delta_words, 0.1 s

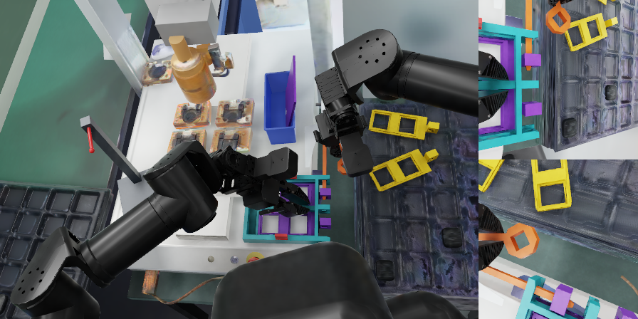R 64 925 516, 8 99 11, -97 10 -21, 8. L -34 929 391, 60 80 -5, -11 2 -99, 11. Camera 967, -15 86 48, 98 18 0

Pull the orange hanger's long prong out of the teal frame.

R right 2 away 11 tipaway 0 close 8 L down 1 near 1 tipaway 0 close 11
